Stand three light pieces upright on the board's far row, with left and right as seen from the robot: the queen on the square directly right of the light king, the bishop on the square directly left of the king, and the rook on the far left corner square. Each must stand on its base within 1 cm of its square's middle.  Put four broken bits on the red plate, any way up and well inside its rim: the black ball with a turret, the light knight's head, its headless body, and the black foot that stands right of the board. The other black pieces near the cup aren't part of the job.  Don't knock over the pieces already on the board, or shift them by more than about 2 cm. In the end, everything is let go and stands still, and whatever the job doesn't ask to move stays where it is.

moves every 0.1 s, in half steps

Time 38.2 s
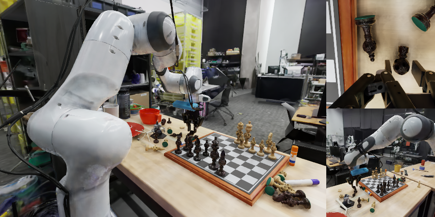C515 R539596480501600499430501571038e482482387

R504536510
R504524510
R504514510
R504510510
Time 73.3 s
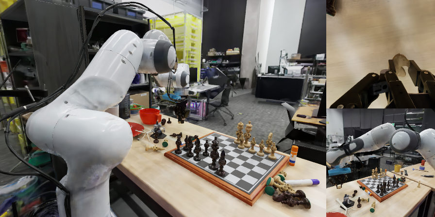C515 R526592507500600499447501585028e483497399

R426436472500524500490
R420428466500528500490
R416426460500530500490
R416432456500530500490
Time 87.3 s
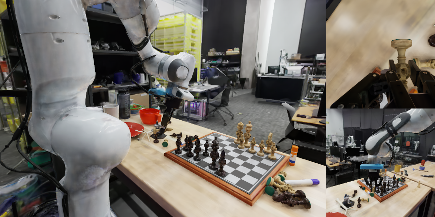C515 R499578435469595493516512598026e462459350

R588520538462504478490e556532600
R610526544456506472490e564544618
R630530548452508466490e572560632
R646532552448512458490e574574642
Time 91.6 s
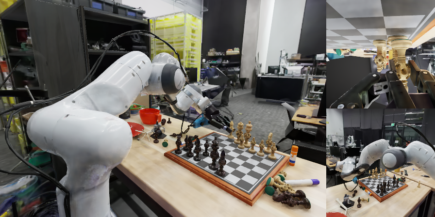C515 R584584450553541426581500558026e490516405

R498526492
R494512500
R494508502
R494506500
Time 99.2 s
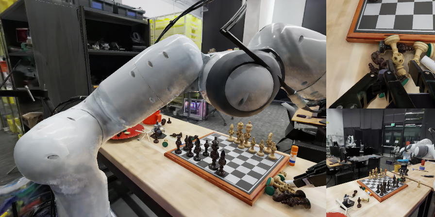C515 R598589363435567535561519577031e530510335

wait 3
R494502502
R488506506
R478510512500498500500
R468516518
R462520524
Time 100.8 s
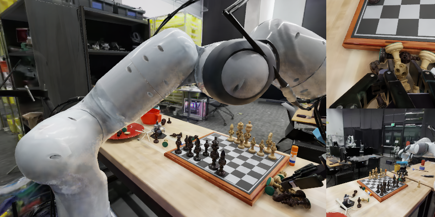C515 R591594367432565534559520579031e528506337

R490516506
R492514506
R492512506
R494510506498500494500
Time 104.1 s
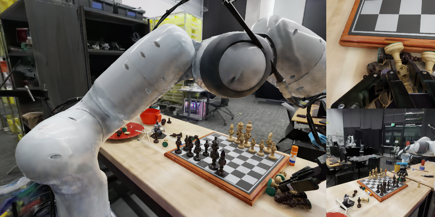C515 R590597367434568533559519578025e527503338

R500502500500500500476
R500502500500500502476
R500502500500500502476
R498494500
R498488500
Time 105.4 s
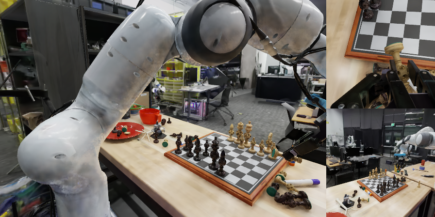C515 R594571375445579528562516577025e517488341

R452404550478508474490
R454432534482508480490
R460466514488508490490
R468490502494508496490
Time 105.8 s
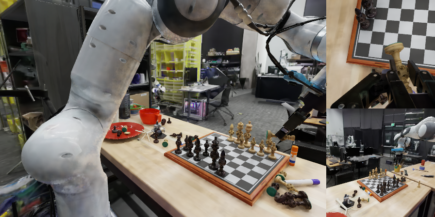C515 R591559380454586522564515576025e508478344

R474502498496506498490
R478506498496506500490
R478502498498506500490
R480498500498506498490
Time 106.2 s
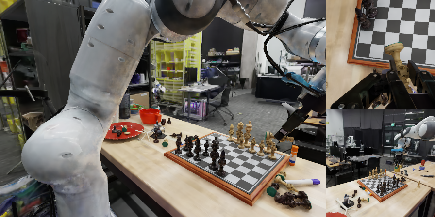C515 R590560380454586522564515575025e507477344

R480494500
R482494500
R486498502
R492502502
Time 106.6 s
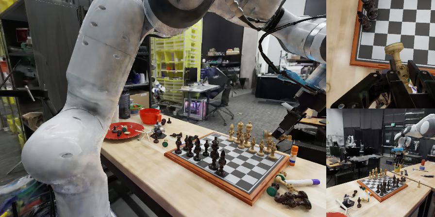C515 R588559380456587522566515574025e503475344

R498506504
R502506504
R504504504
R506500504
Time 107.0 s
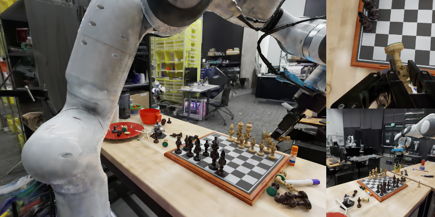C515 R587560380456587522566515573025e503474344

R506500504
R506500504
R506500504
R506500504
R506500504
R504502506498500502490e508506504
R502508514490498502490e508508512
R496516524480498500490e508510522
R490524534466496500490e506510536
R486532542450494496490e504512550
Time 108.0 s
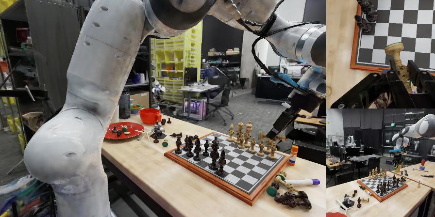C515 R586562384455588514566522572025e503475347

R486534552440492488490e500514562
R488534564432492480490e496516572
R492530574428492470490e490518580
R496522584426492460490e486520588
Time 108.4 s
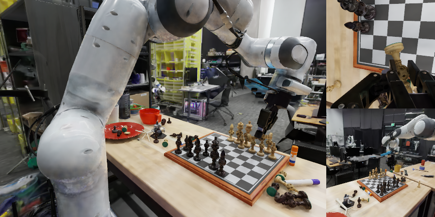C515 R583567395464592483566538565025e502477358

R502512596428490450490e480522592
R506502612434490438490e472524594
R508490626442488428490e464524594
R506478642450486420490e456524592
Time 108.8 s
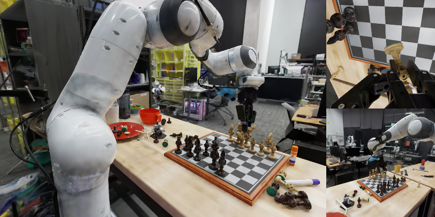C515 R581568411489589455573538557025e498479369

R500466654462482416490e450524588
R492458664472480414490e446524584
R484452668484478416490e442524576
R476448668492478420490e442522568
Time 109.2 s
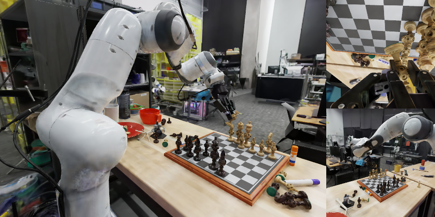C515 R576563441535574443579510561025e488482383

R470446660500476428490e444522560
R470446644504478436490e450520550
R472452624508480446490e456516540
R480458596508482456490e466514530
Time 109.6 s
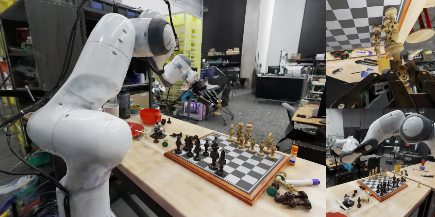C515 R567556463562561450571484569025e480484390

R494468564504488470490e478510520
R508478532502492482490e490508512
R518486512498496490490
R524488502498498494490
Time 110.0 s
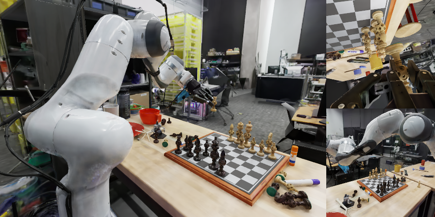C515 R565554469568557454567477571025e477485392

R522490500496498494490
R518492502496496496490
R516492504496496496490
R512494504
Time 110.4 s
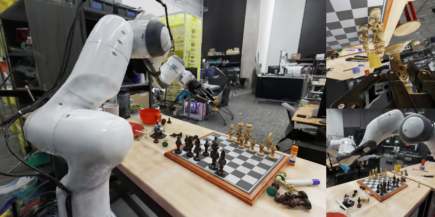C515 R566554469569556454566476571025e477485392

R508496502
R502496502
hold
hold
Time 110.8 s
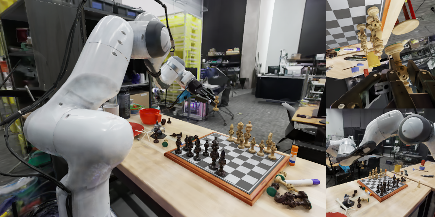C515 R567553469570554454566475571025e477485393

hold
hold
hold
hold
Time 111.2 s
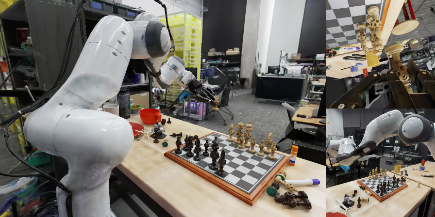C515 R567553469570554454565476572025e478486393

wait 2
R508572498500502498490e510522514
R520704490e530564542
R520700490e528562540
R520732478e532574544
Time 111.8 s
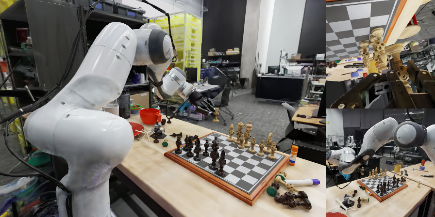C515 R569573469570554454565478573025e480491397

R512650480502502494490e522550526
R506578488506502496490
R500522494508502496490
R496500498508502500490
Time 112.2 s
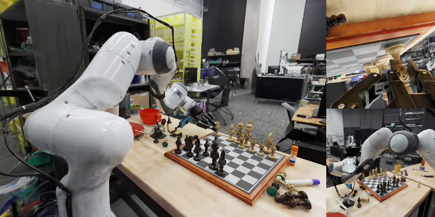C515 R571588468572552453564478573025e482498401

R494500496508502500490
R494500494508502500490
R494500494506502500490
R494502490
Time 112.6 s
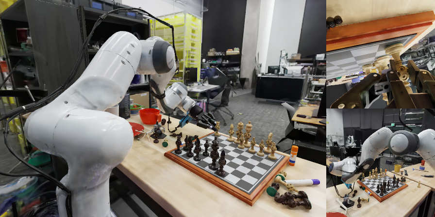C515 R571587468572552454565475572025e482497400

R494502490
R494502492
R496500496
hold
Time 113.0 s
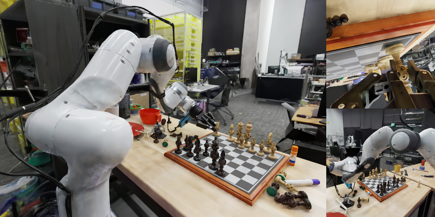C515 R570588467571553454565475572025e482496399

hold
hold
hold
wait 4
R502500502500500500516
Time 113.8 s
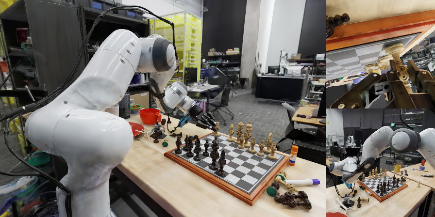C515 R570587467571553454565475572025e482496399

R502500502500500500516
R502500502500500500516
R502500502500500500509
R496496506
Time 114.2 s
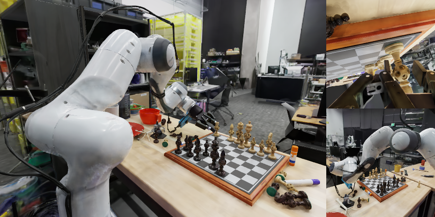C515 R570587467571553454565475572041e482496399

R488492510
R476480518
R464470526
R462442524500502500540
R464418518498502500540
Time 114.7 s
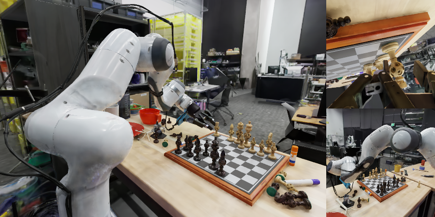C515 R567584471572554456564474572048e481495399

R474392508496504500540
R482376500494504502537
R486388494494504504528
R486408492494504506519
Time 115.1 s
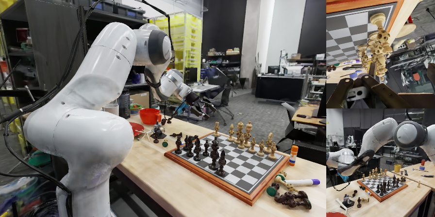C515 R566570472573552457563472572079e479490397

R484446490494504506510
R484476492494504506500
R484494492494504506500
R484502492494504506500
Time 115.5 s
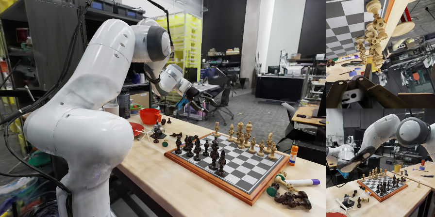C515 R566563472573553457563471572089e478488395

R484502492494504506500
R484502492494504506500
R486500494494504504500
R490498498
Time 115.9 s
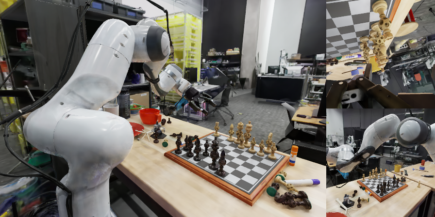C515 R564563471572553455564475572089e477488395

R496496502
R502498504
R506500502
R506502502
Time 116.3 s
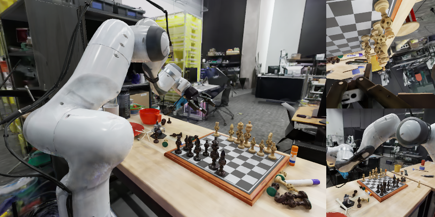C515 R563563471571553454565475572089e477488395

R506504502
R504502502
hold
hold
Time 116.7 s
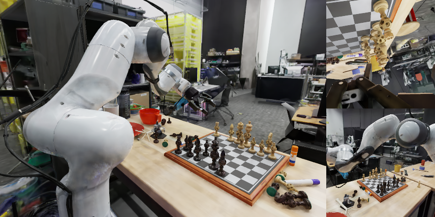C515 R564563471571553454565475572089e477489396

hold
hold
hold
hold
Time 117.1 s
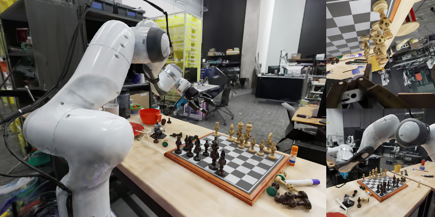C515 R564563471571553454565475572089e477489396

hold
hold
hold
hold
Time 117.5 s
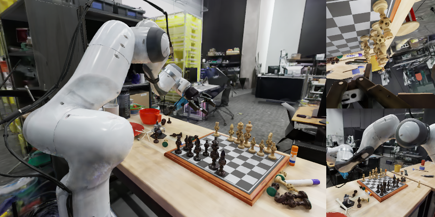C515 R564563471571553454565475572089e477489396

hold
hold
hold
hold
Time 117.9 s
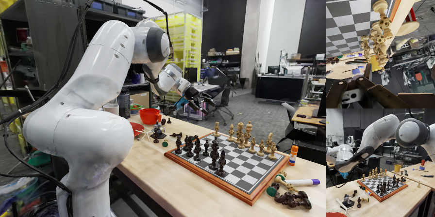C515 R564563471571553454565475572089e477489396

done
